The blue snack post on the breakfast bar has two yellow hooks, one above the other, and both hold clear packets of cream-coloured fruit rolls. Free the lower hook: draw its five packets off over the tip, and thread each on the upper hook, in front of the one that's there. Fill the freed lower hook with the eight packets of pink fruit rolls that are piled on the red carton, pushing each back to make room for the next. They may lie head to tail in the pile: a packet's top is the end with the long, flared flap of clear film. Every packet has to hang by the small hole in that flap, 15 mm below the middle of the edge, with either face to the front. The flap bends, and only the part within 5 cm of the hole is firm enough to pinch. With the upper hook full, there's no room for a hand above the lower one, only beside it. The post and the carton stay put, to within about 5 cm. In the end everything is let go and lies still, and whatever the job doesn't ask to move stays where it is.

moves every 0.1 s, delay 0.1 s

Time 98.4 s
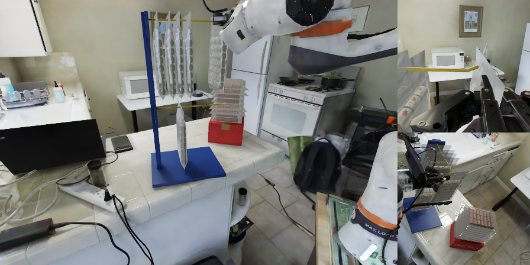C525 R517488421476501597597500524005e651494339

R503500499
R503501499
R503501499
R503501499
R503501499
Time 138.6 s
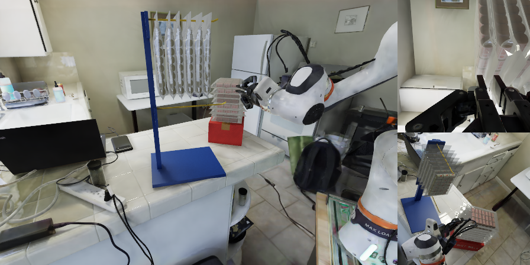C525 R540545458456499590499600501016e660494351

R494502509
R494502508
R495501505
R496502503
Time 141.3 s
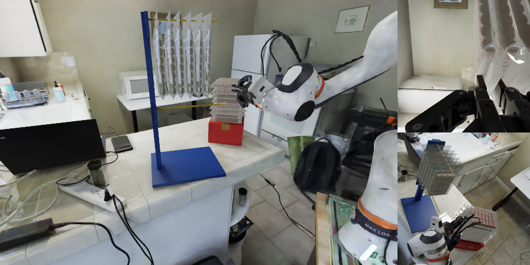C525 R537546464456500590500600500016e654492355

hold
hold
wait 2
R499500500500500500484
R500500500500500500484
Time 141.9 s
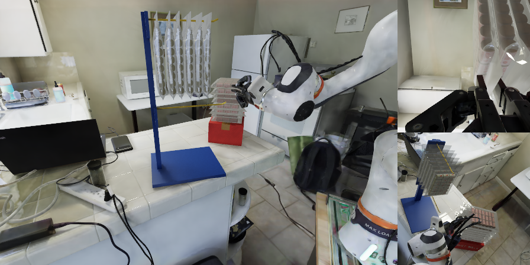C525 R536546464456500590500600500012e654492355

R500500500500500500487
R500499500500500500495
R500499500500500500495
R500499500500500500495
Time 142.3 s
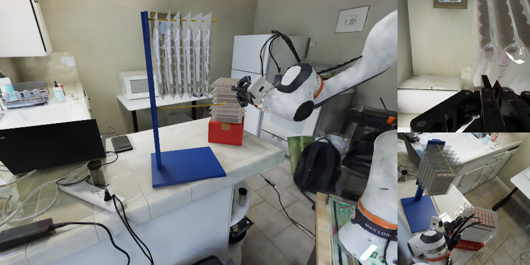C525 R536546464456500590500600500005e654492355

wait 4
R499483500495501501495
R499467500490501502495
R499443502485505504495
R501424503482507506495
R502416503480510507495
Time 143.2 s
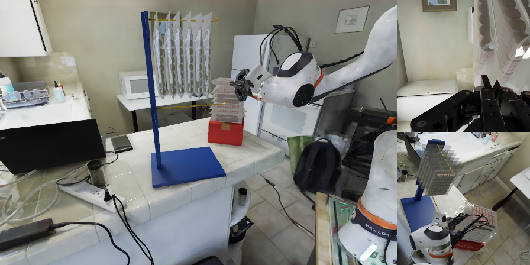C525 R535539465458510590496599487005e655492354

R502415502480511507495
R501422500480512508495
R500428500480512508495
R501435498481513508495
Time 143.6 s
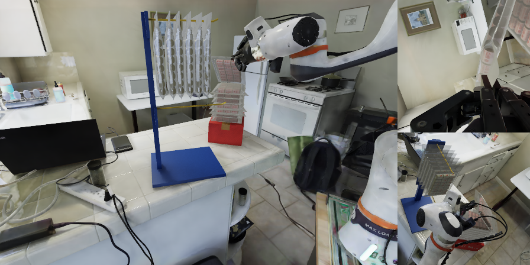C525 R534510466466528590479591464005e657493353

R500441496480513508495
R499449489480513508495
R497454484479514508495
R498463474480514508495
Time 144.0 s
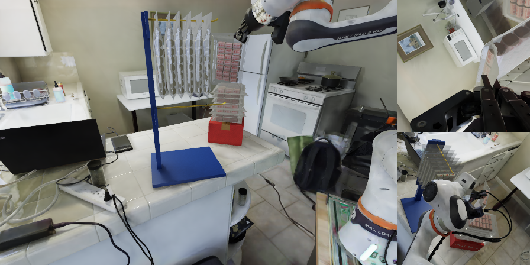C525 R535494465472539588464580452005e656493354

R500471466481514508495
R500484471485510505495
R503494466486510505495
R505501461486511506495
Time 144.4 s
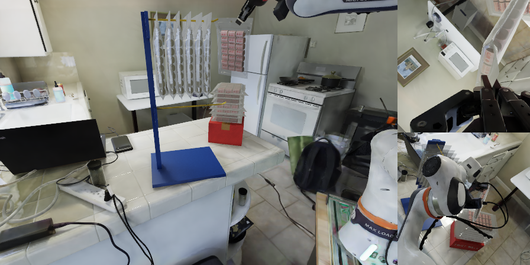C525 R535483455477552583449566445005e653492355

R507505458486511506495
R510510454486511507495
R515515453486511508495
R520519452486511508495e515504484
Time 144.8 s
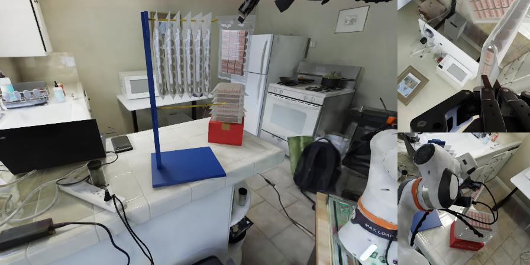C525 R536484446480558579438555444005e653492354

R526526454487511508495e523507482
R531532457487511508495
R536539461488511508495
R532534472491508504495
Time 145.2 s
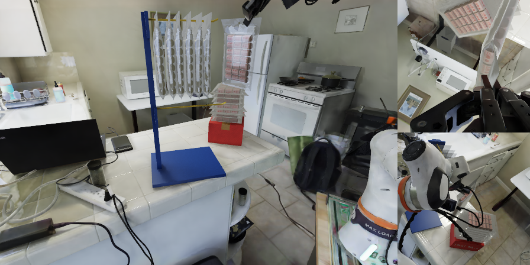C525 R539488434480565573427540445005e656493351

R532539476491508504495
R532544477491509505495
R532551477490510506495
R529545480492508505495
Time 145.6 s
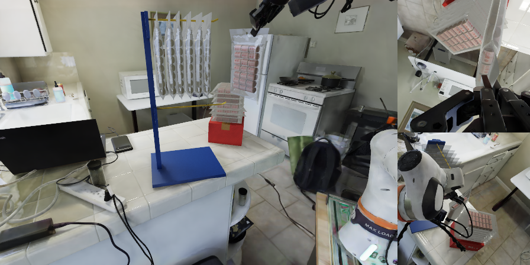C525 R544496428480570569420529448005e663495348

R524547482493508505495
R518550485494508506495
R515555486494509507495
R513548489495507505495
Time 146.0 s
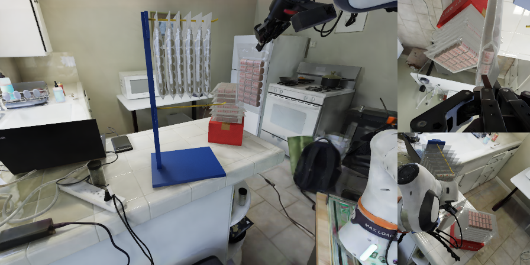C525 R548508424481573565414519453005e669497346

R508548491495508504495
R504549493496508505495
R499553494496509505495
R501546494497507503495
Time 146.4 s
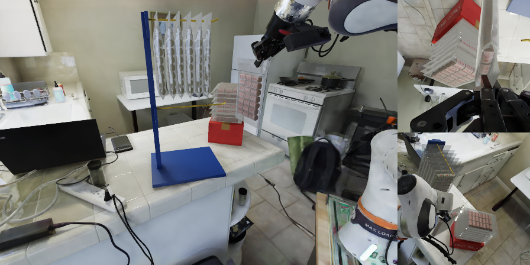C525 R547522423481575563409510461005e670499345

R498546496497507503495
R494545498497508503495e490498485
R490549500497509503495e484496487
R492542501497507501495
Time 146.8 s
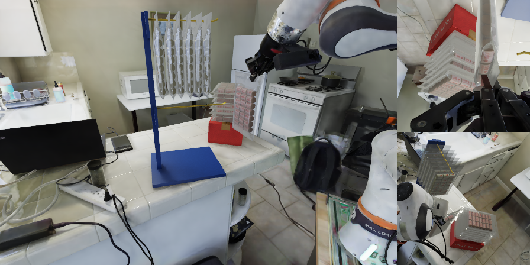C525 R544532423481575563406505466005e669498344

R489543502498507501495
R487541502498506502495
R486539502499506502495
R488536503499506501495
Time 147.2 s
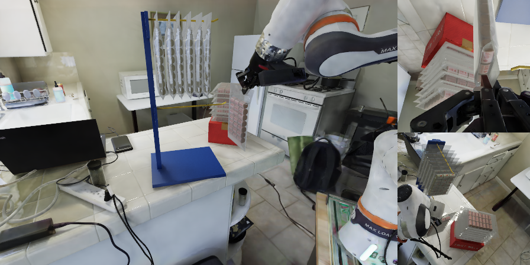C525 R538543423482576562404501471005e663496343

R494527503500505499495
R494519502501503499495
R495513501501502498495
R495509501502502498495
